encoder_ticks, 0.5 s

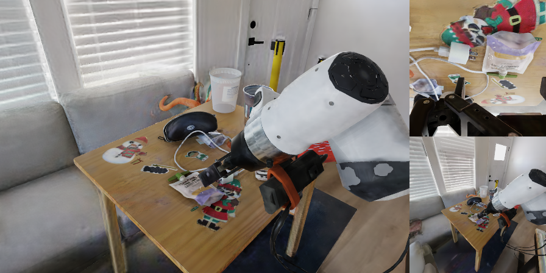R joints -23 -13 47 -137 -37 154 69, 554 199 82, 60 -17 -78, 24 97 -3, 88. Camera 328 586 445, 48 -70 -52, -82 -57 1
1783,1903,2581,490,1627,3800,2838,88

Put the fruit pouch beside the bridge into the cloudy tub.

1738,1958,2648,540,1521,3758,2979,88
